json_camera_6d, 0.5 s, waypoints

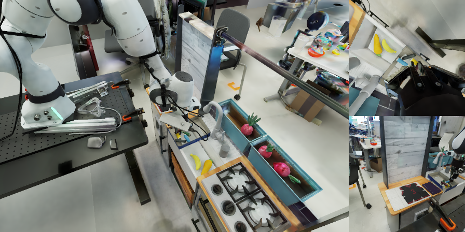R 22 80 944, -4 68 74, -91 -33 25, 17. Camera 811, 0 -68 -74
{"arm": {"position": [0.022, 0.080, 0.944], "rotation": [-0.417, 0.657, -0.628, -0.908, -0.334, 0.252], "gripper": 0.017}}

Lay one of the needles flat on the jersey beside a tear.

{"arm": {"position": [-0.050, -0.030, 1.032], "rotation": [-0.881, 0.339, -0.330, -0.473, -0.653, 0.592], "gripper": 0.017}}
